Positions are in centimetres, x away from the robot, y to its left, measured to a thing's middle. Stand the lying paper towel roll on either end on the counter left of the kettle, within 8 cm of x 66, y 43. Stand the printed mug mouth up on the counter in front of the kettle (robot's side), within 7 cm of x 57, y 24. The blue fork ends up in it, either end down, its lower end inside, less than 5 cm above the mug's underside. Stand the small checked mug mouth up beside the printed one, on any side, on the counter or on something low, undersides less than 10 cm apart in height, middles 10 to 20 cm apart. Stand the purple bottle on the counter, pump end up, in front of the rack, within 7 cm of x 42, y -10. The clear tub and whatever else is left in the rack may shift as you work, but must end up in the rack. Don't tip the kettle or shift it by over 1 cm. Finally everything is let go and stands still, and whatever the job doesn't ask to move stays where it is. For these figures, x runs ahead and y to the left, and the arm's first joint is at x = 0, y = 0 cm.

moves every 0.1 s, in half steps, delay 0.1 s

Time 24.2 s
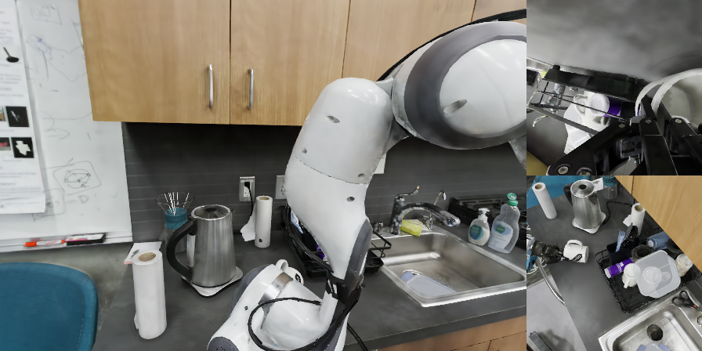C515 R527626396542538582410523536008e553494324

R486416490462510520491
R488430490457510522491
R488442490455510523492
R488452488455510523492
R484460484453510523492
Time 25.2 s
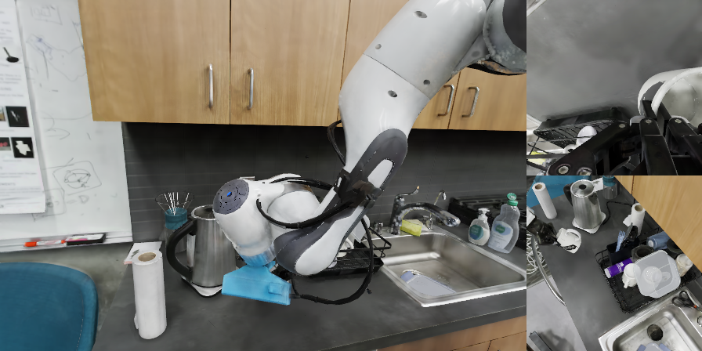C515 R515609391529584546407513536008e577475327

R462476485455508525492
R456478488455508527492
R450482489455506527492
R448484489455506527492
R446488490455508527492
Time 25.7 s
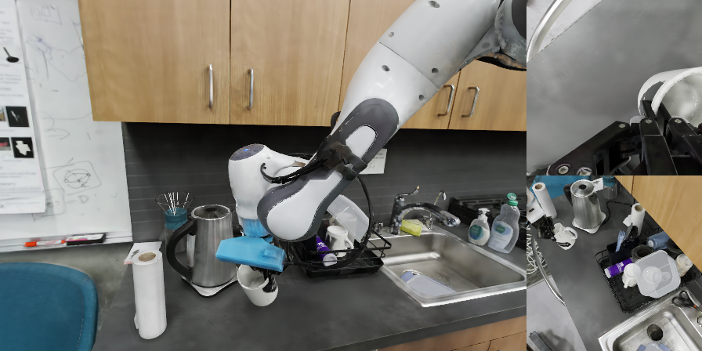C515 R508606386516597518408508538008e582473329

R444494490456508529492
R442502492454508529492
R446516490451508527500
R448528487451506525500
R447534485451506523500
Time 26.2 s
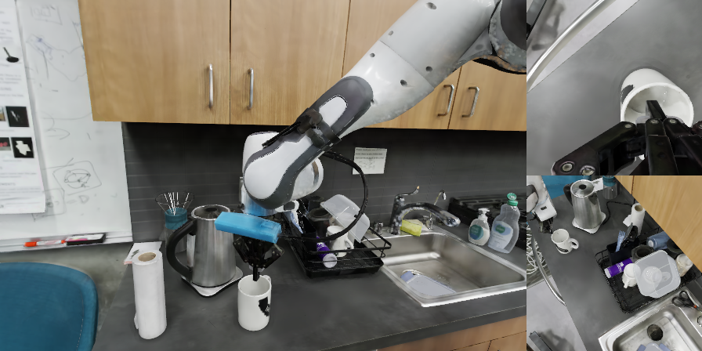C515 R500603384497600491409501541000e583474332

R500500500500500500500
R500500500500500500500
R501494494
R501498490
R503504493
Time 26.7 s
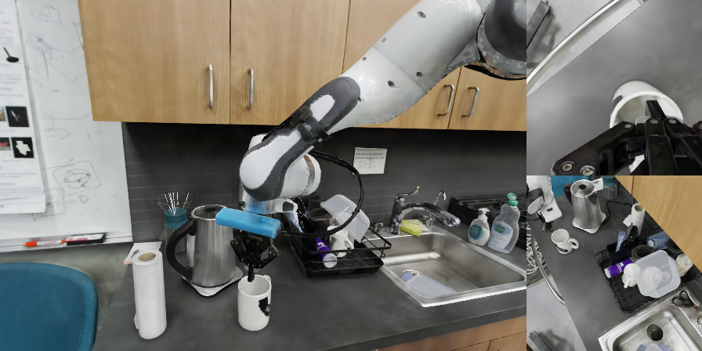C515 R497604384492599485409498540000e583475335

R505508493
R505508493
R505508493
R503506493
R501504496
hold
